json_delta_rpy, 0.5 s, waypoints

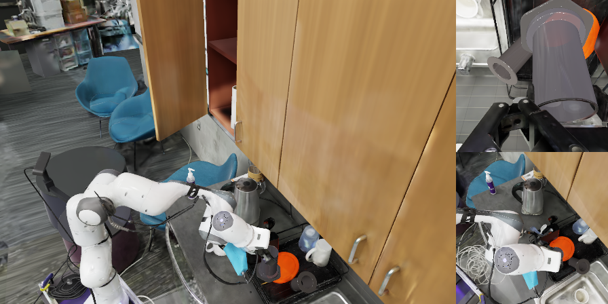R 457 -496 283, 53 -23 -82, 38 93 -2, 64. Camera -252 -939 1341, 60 56 -57, 68 -73 0

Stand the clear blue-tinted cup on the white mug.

{"arm": {"position": {"x": -86.5, "y": 106.3, "z": 95.4}, "rotation": {"roll": 1.0, "pitch": -0.5, "yaw": -3.0}, "grip": 0.27}}
